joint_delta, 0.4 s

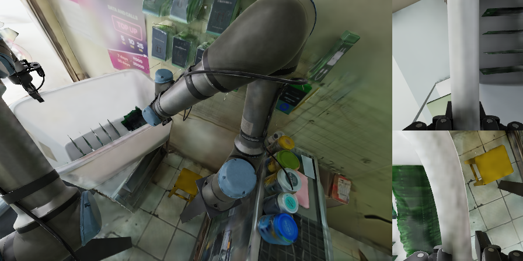R joints -59 -109 -127 -33 91 99, 462 -174 -13, 0 0 -100, -93 -37 0, 26. L joints -72 -139 -71 -60 91 86, 765 413 -9, -1 -1 -100, -93 -37 1, 25. Camera -59 -40 663, 49 -36 -80, -37 -91 19

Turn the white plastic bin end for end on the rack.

R500502501500500501474 L500501502500501500475
